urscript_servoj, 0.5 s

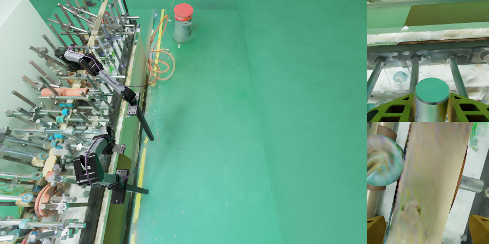R joints -27 143 132 -64 15 47, 468 -593 939, 11 -34 -93, -97 -25 -3, 73. L joints -76 89 45 -43 -15 107, 102 81 898, 26 1 -97, 4 100 2, 24. Camera -406 389 2034, 1 -42 -91, -100 -2 0
servoj([-0.4654, 2.4989, 2.3078, -1.1089, 0.2564, 0.8189]) # right
rq_move(56) # right
servoj([-1.3190, 1.5498, 0.7811, -0.7454, -0.2552, 1.8694]) # left
rq_move(188) # left

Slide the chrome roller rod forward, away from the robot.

servoj([-0.4651, 2.3811, 2.2989, -1.0744, 0.2960, 0.8075]) # right
rq_move(59) # right
rq_move(255) # left
